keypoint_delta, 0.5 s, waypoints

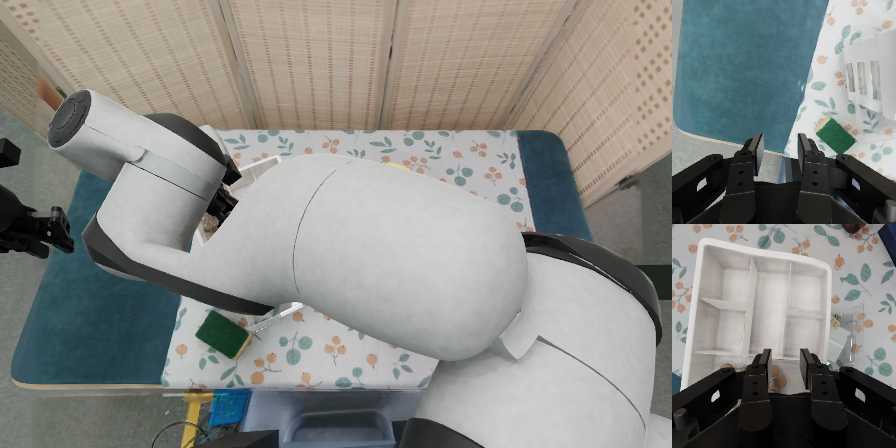R -199 596 318, 25 95 17, 52 2 -85, 27. L -454 516 212, 0 100 0, 97 0 23, 32. Camera 872, -1 90 43, 100 1 0

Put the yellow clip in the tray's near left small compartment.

R636503439470509486466511474 L500500500504500501496500499
